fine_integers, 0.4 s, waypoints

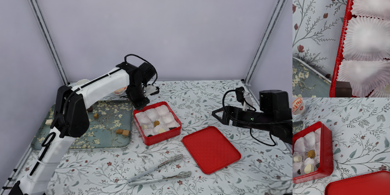R 315 -259 160, 67 53 -52, 29 -83 -48, 92. L 432 77 95, 29 -5 -96, -80 -56 -21, 15. Camera -160 14 667, 75 4 -66, 3 -100 -3
31530,-25936,16034,-23205,-863,-10587,9200,43214,7674,9465,-26590,14240,-4344,1498

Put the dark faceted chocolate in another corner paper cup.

31522,-25916,16037,-23206,-869,-10588,9200,42543,7216,6707,-26620,14466,-3573,1362
